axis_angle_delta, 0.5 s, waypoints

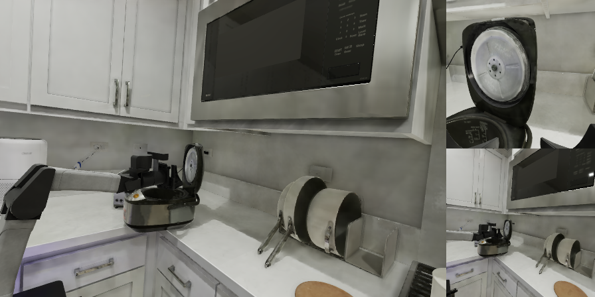R 563 110 235, 97 25 5, 25 -97 -1, 53. Camera 54 -691 443, 69 72 -4, 72 -69 8

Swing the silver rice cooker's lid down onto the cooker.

position: -0.3 0.6 0.2; rotation: -0.17 -0.18 0.97 2.1; gripper: 5.4
